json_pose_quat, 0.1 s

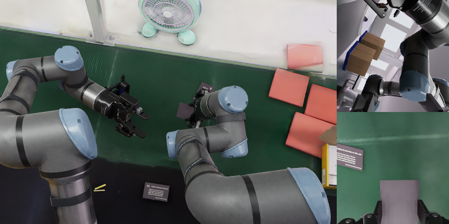R 662 -61 98, 20 38 -90, -98 9 -18, 51. L 532 61 239, -42 -90 12, 44 -8 89, 71. Camera 89 -87 1393, 40 7 -91, 17 -98 0
{"right": {"position": [0.662, -0.061, 0.098], "rotation": [0.208, -0.672, 0.707, 0.069], "gripper": 0.051}, "left": {"position": [0.532, 0.061, 0.239], "rotation": [0.678, 0.662, 0.004, -0.320], "gripper": 0.071}}

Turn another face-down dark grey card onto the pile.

{"right": {"position": [0.614, -0.042, 0.150], "rotation": [0.366, -0.715, 0.589, 0.085], "gripper": 0.041}, "left": {"position": [0.531, 0.058, 0.239], "rotation": [0.682, 0.657, 0.004, -0.323]}}
